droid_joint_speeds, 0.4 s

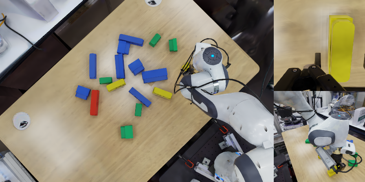R joints -11 14 -13 -136 8 150 -23, 465 -213 71, 0 0 -100, 13 99 0, 60. Camera 520 119 1339, 5 -5 -100, -71 -70 0

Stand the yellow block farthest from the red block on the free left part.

[-0.04, 0.17, 0.06, 0.00, 0.09, 0.16, -0.06, 0.32]
